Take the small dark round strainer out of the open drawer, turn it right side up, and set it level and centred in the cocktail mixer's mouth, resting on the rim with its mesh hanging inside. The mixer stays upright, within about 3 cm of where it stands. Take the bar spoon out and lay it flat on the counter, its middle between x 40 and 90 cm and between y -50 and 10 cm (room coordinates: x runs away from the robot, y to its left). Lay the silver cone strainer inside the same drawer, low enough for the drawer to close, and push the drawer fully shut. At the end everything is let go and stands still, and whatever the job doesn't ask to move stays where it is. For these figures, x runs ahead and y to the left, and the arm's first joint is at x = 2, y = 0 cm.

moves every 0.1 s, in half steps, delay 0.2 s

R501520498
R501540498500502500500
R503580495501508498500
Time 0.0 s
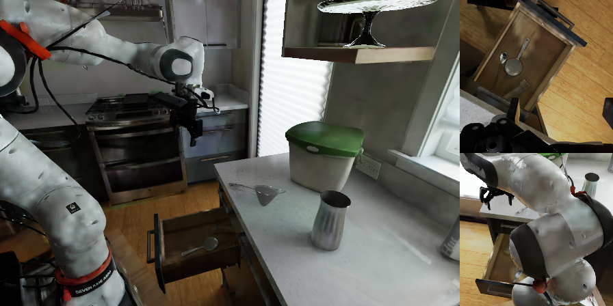C526 R457584442484599496423490563089e394505350

R504610493502512496500
R503648490501518494490
R503672486502522492490
R499686484502526492480
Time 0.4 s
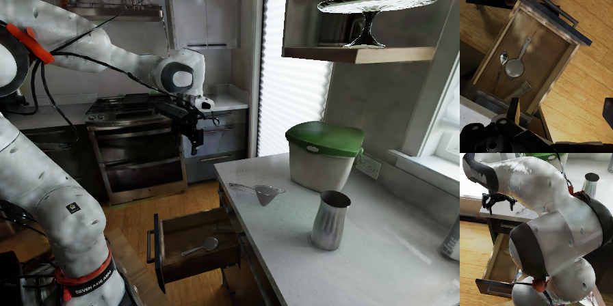C526 R457597442485599497425491566087e395505351

R499692481500528491487
R499690484500530491476
R500690487500530491486
R502690488502530492474
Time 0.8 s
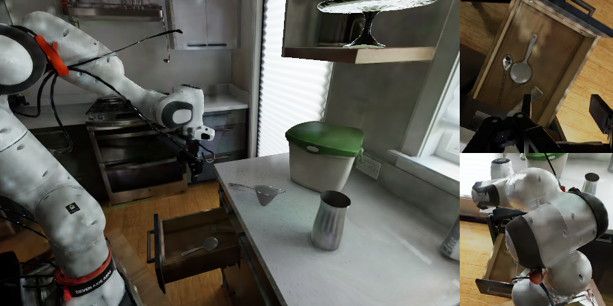C526 R458626439490599498433494574065e400505357

R502690488500530491484
R504692488499530493479
R504694488499530493488
R506698492498528492495
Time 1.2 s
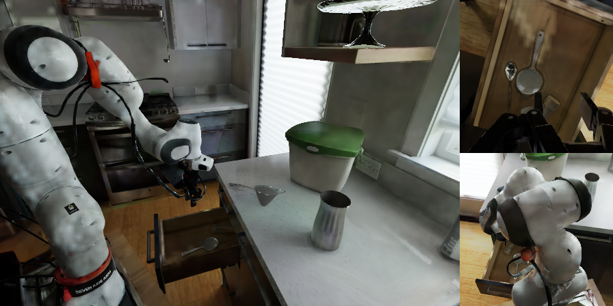C526 R458654436495600501444496583036e412507371

R506702492497526494500
R507686495498522495500
R508670502497518496500
R511636508497512496500
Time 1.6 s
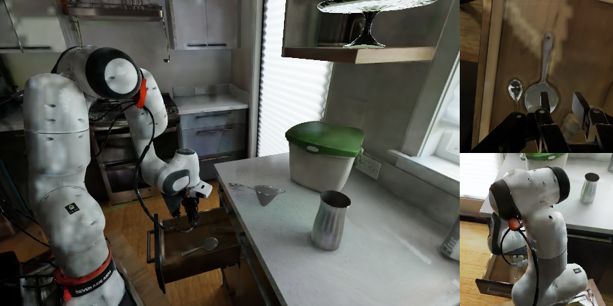C526 R458681433498600501455499589031e428517390

R512606511499508497500
R513572514499506497500
R512548511
R511526510
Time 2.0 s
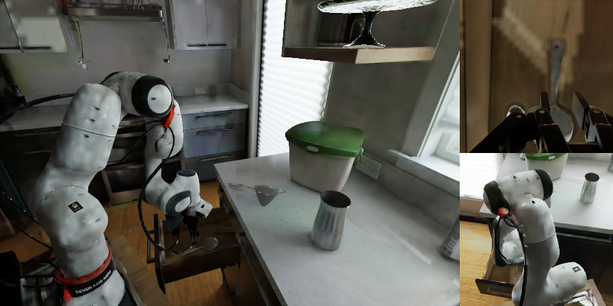C526 R458699433498600500459500591031e438530404

R509512509
R508504506
R506500506
R505500503
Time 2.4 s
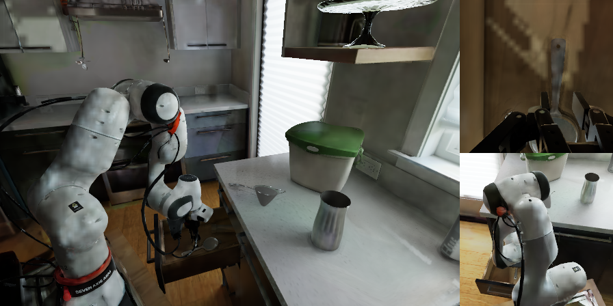C526 R458702434498600500460500592031e440534407

hold
hold
hold
hold
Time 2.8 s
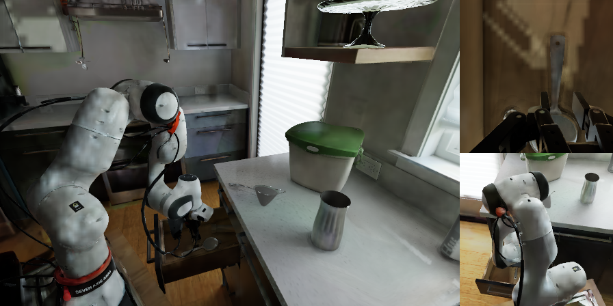C526 R459702434500600500461500592031e440535408

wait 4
R500506500
R500512500
R500514500
R500518500
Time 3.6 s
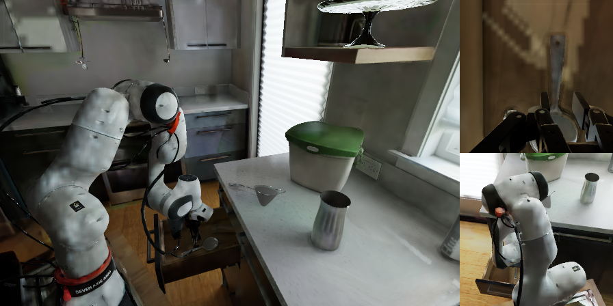C526 R459703434500600499461500592031e440535408

R500520500
R500518500
R500518500
R500518500
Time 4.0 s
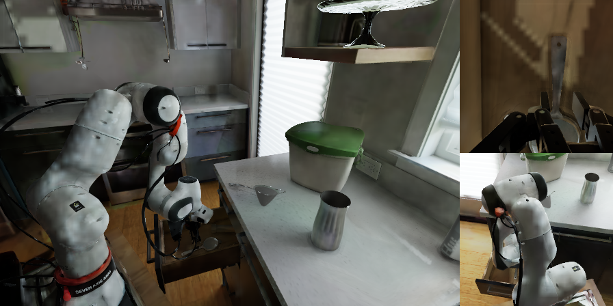C526 R459705434500600499461500592031e441537410

R500518500
R500518500
R501520503
R501518503
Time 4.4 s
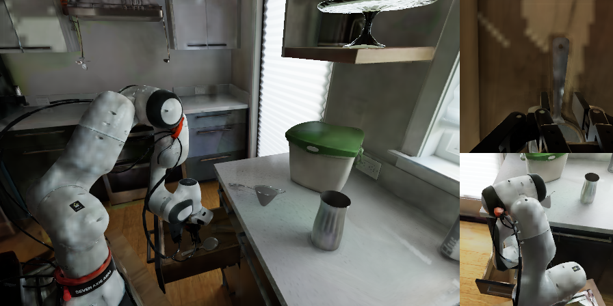C526 R459708434500600499461500592031e442540411

R501516503
R500514500
R500514500
R500512500
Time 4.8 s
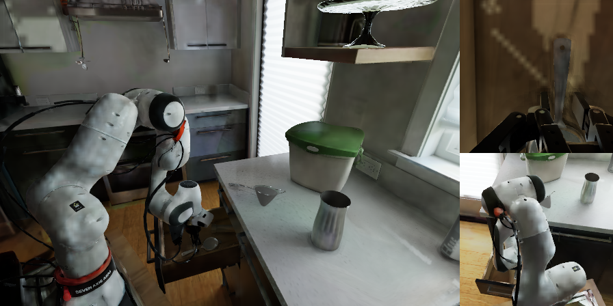C526 R459710434500600499461500592031e443542412

R500512500
R499510502
R499510502
R500510500
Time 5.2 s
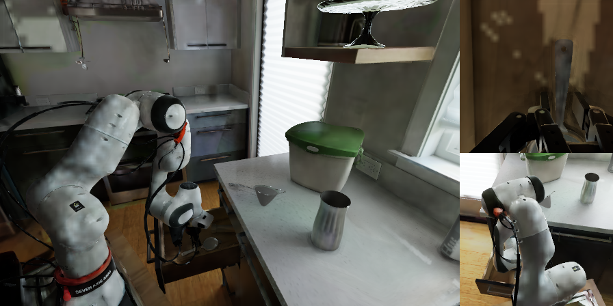C526 R459712434500600499461500592031e443543413

R500500500
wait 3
R500500500500500500469
R500502500500500500469
R498502499500500500472
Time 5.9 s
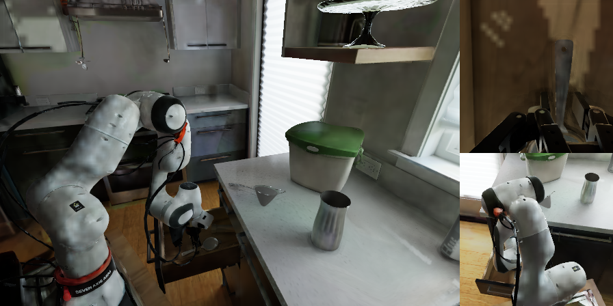C526 R459711434500600500461500592028e443543413

R499502497499500502483
R499502497499500502483
R499502497499500502483
R499502497
R499502497
R499502497
R499502497
R498482495
R498462492499498502490
R497424480496492503490
R494386469495486504490
R492340451492476507490
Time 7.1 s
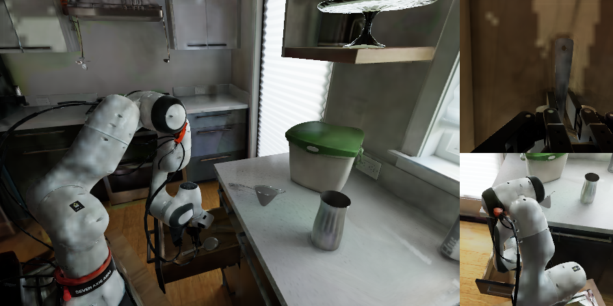C526 R459711434500600500461500592017e442540411

R493306433491468509490
R495286416491462509490
R496280405493460510490
R500282398494460508490
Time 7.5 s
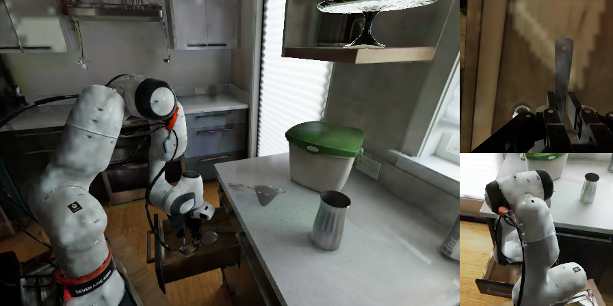C526 R460692428496600495450503586017e435526397

R505288396495460504490
R513296398496464503490
R519302404499466502490
R535312408503470499490
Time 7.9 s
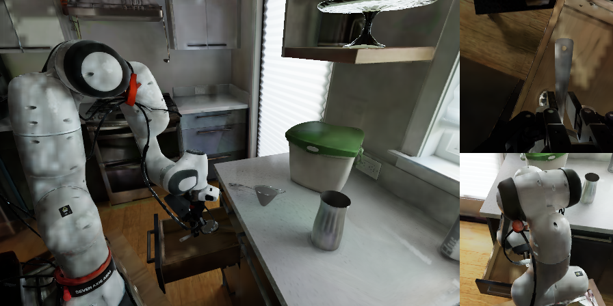C526 R464664415492599488434504575017e418509373

R548320410505474498490
R565330412506476497490
R579336415507478495490
R593344423507480495490
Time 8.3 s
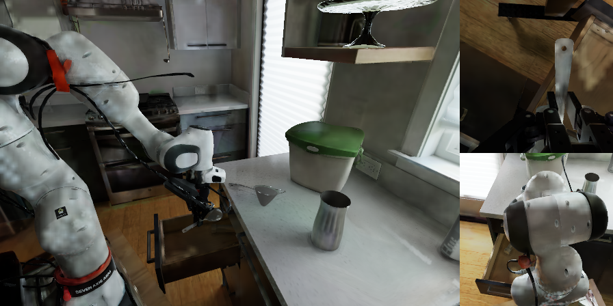C526 R473639402493599488425503567017e399505355

R603352425507482495490
R613362431507484495490
R621370433506486497490
R631380436506486497490
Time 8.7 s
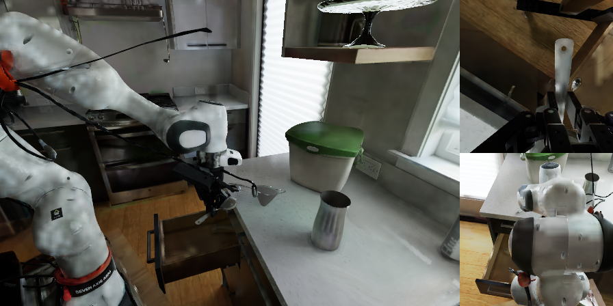C526 R488618389497600492421503561017e391506347

R641388439505486498490
R653402443503486499490
R662414446504486502490
R670428452504486502490
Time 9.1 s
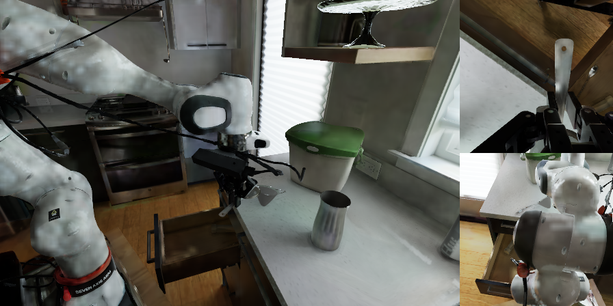C526 R508600378501600496419503558017e396505348

R677438456504486505490
R683448459504486505490
R688456461504484505490
R677472469503484506490
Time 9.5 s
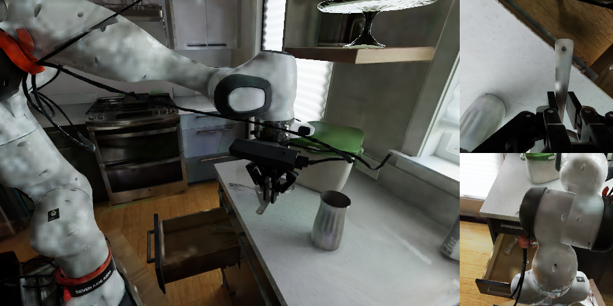C526 R531591368502600498416503554017e412506354

R663484473503484506490
R630498485502486505490
R605508494503488504490
R568510504501490503490
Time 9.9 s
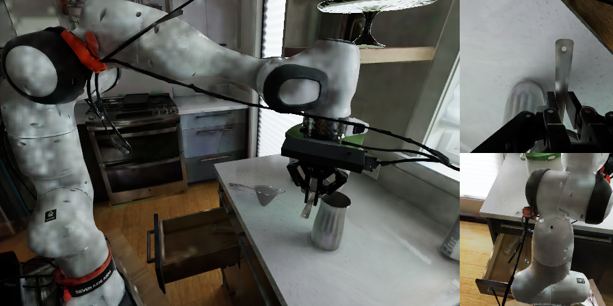C526 R554589361501600499414501550017e432511362

R543506509504492502490
R523498512504494500490
R512488515504494500490
R506484514505496498490
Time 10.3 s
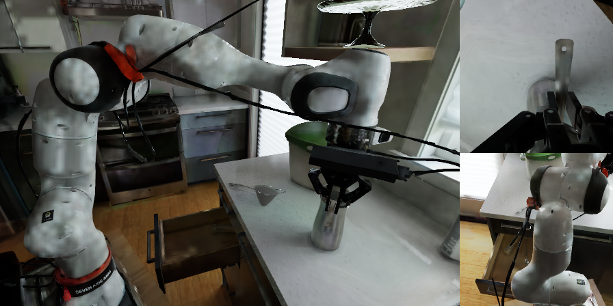C526 R562593360499600497413501549017e442516365

R503484515507496499490
R501486514506496501490
R501486514506496501490
R503488511
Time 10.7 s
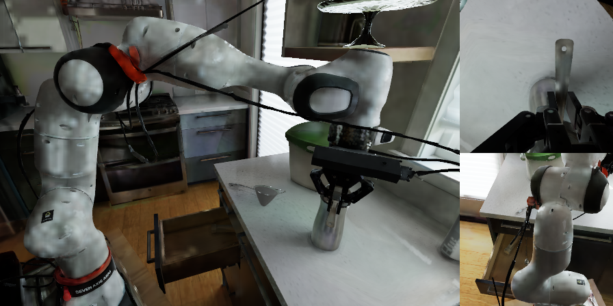C526 R562592360499600498412501548017e443516366

R503492506
R503498504
hold
hold
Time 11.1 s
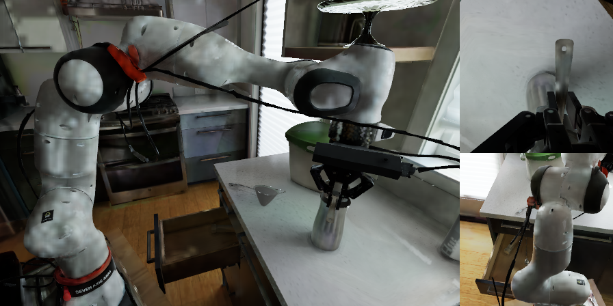C526 R563590362499600500412500547017e443516366

hold
hold
hold
hold
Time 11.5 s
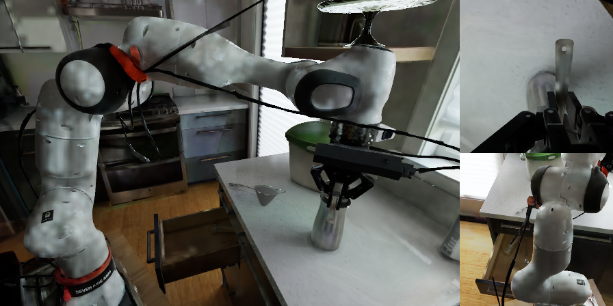C526 R563591362499600500412499547017e444517366

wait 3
R498506499
R501512498
R502522496
R502530496
R503532495
R504530497
R505522498
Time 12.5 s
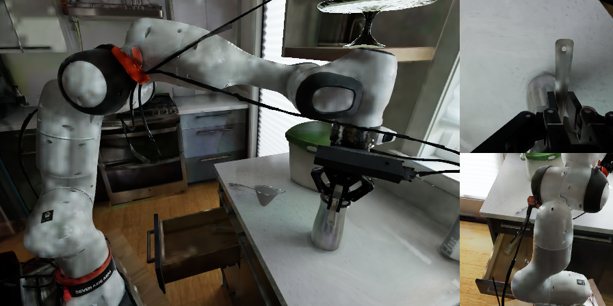C526 R563593361498600499412498547017e444517366

R507518499
R507512499501498494490
R507510499501498494490
R504510500501498494520
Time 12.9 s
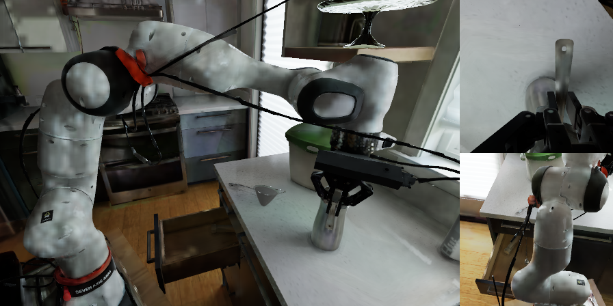C526 R563595361497600499412497547017e445518366

R504508500501500494520
R502508501500500496520
R499504502502500496511
R495500504
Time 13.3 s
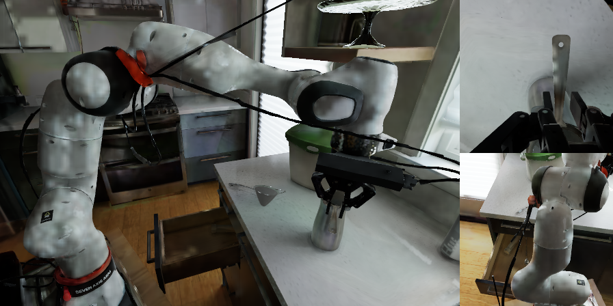C526 R564596360499600499412499547036e445518366

R494496503
R493494505
R495494504
R498496504
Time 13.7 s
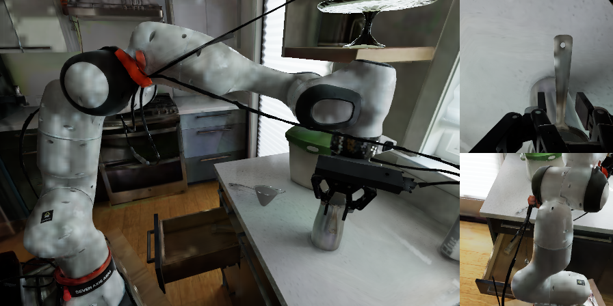C526 R564596360500600500412500547038e445517366

R499500502
hold
hold
R501502498504504502516
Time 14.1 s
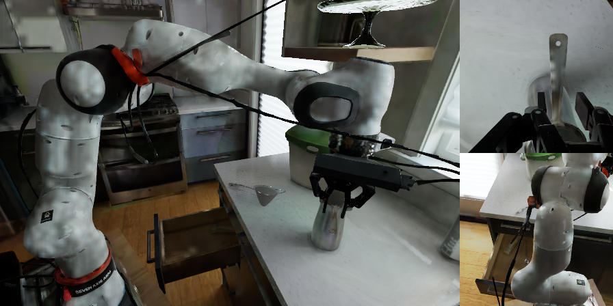C526 R563596361500600501411500546038e444517366

R501502498509508505516
R500502496523518508531
R498502492532526512520
R494502486546536520518
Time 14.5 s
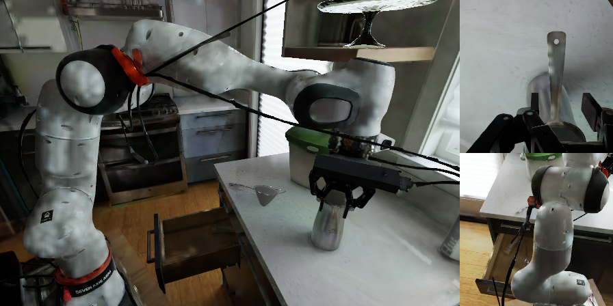C526 R563596362500600505413497549054e444517365

R497502485555544525510
R503500486561548526500
R507502488563548526500
R507502490562548528500
